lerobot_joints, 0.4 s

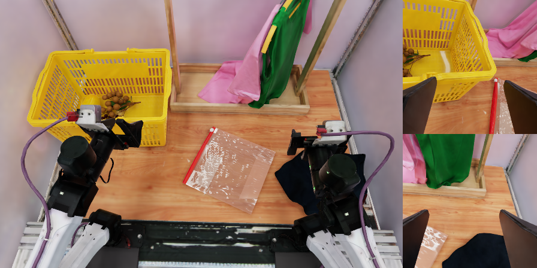R joints 20 23 35 -14 21 -7, 243 -287 296, 100 -2 -4, -2 -99 13, 89. L joints -16 30 41 -14 -3 -16, 253 233 315, 97 -22 -7, -20 -94 27, 89. Camera -167 0 971, 51 3 -86, 3 -100 -1
{"right_j1.pos": 19.6, "right_j2.pos": 22.6, "right_j3.pos": 35.0, "right_j4.pos": -14.1, "right_j5.pos": 21.1, "right_j6.pos": -7.2, "right_grip.pos": 100, "left_j1.pos": -15.9, "left_j2.pos": 30.1, "left_j3.pos": 40.9, "left_j4.pos": -14.4, "left_j5.pos": -2.9, "left_j6.pos": -15.5, "left_grip.pos": 100}

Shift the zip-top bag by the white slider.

{"right_j1.pos": 24.9, "right_j2.pos": 26.1, "right_j3.pos": 34.6, "right_j4.pos": -15.4, "right_j5.pos": 20.3, "right_j6.pos": -7.0, "right_grip.pos": 91, "left_j1.pos": -14.8, "left_j2.pos": 37.7, "left_j3.pos": 45.0, "left_j4.pos": -15.2, "left_j5.pos": -7.1, "left_j6.pos": -21.0, "left_grip.pos": 94}
